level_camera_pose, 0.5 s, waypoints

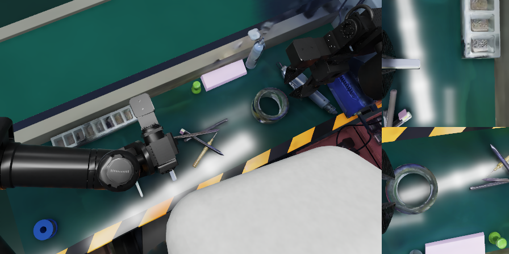R 261 694 271, -24 97 -7, -29 0 96, 29. L -87 809 138, -9 97 22, 92 0 39, 12. Camera 846, 0 97 23, 100 0 0
R565673318476597493471500596029 L478702284491597522592500539012

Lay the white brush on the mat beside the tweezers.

R565673318476597493471500596028 L478706284490597521591500542000
